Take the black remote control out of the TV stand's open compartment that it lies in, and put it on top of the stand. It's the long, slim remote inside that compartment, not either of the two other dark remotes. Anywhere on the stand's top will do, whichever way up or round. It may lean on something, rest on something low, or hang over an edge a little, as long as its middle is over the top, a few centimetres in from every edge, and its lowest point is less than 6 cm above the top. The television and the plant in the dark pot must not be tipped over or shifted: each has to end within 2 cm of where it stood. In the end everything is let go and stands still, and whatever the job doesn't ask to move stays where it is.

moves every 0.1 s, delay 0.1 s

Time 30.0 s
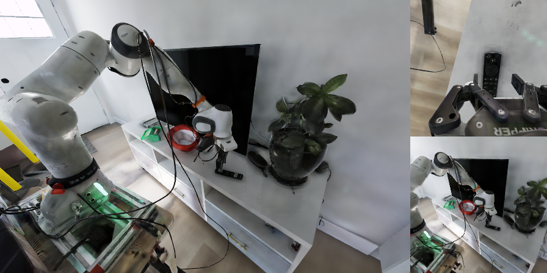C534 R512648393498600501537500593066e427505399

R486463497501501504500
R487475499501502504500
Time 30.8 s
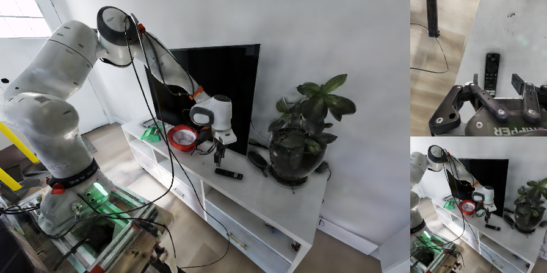C534 R510640391496600502537500593066e424497397

R497495502
R499497501
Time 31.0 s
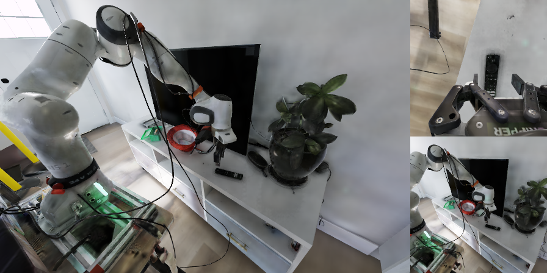C534 R509639392495600502538500593066e424497396

hold
hold
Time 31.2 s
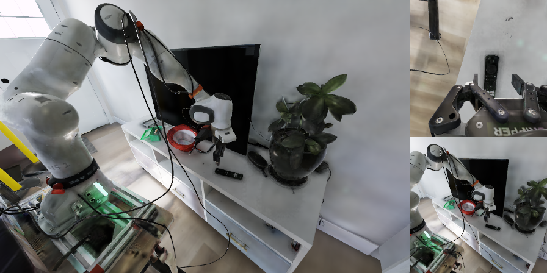C534 R509639392494600502538500592066e424496396

R501501499
R501501499
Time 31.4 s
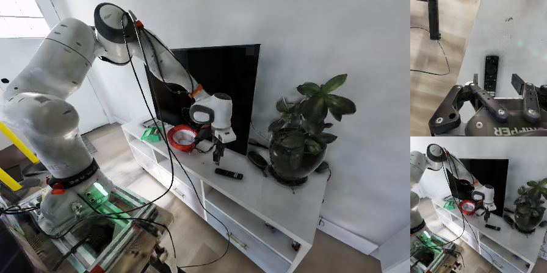C534 R509639392494600502538500592066e424496396

hold
hold
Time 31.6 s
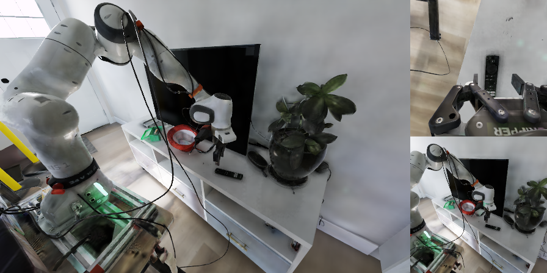C534 R509639392494600502538500592066e424496396

hold
hold
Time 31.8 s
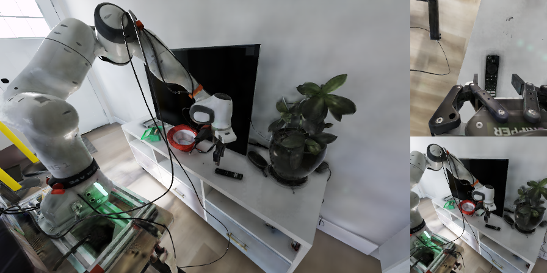C534 R509639392494600502538500592066e424496396

hold
hold
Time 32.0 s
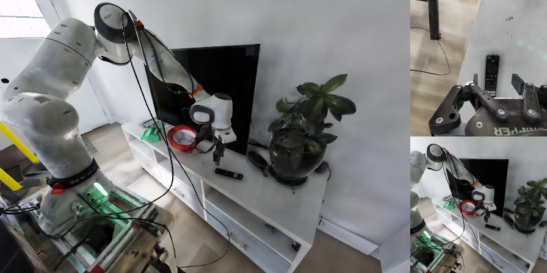C534 R509639392494600502538500592066e424496396

hold
hold
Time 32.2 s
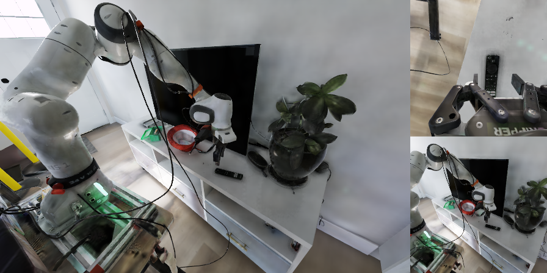C534 R509639392494600502538500592066e424496396

hold
hold
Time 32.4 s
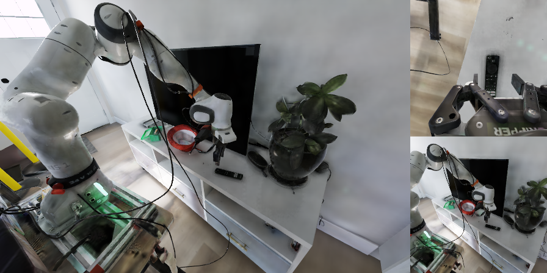C534 R509639392494600502538500592066e424496396

hold
hold
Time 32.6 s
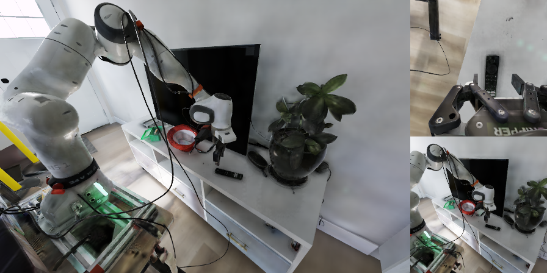C534 R509639392494600502538500592066e424496396

done
